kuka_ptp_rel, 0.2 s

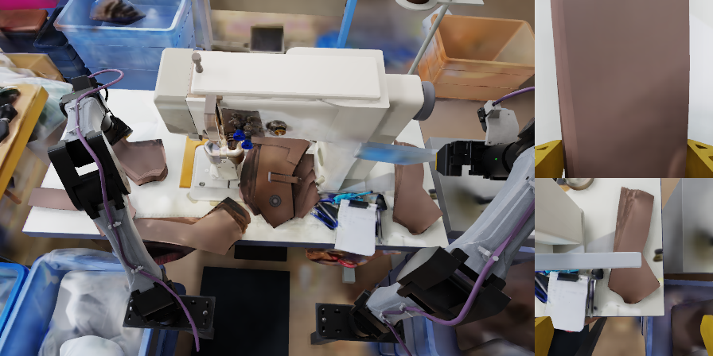R joints -40 90 110 -88 -19 -37, 276 -390 311, 49 1 -87, 2 -100 -1, 93. L joints 28 131 111 -55 -4 -26, 441 475 56, 19 18 -97, 81 -59 4, 68. Camera -94 7 864, 49 1 -87, 5 -100 2

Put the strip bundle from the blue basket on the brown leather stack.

L: PTP_REL {A1 -0.04, A2 -0.11, A3 0.16, A4 -0.16, A5 0.03, A6 0.00}
L: GRIP(48.8)
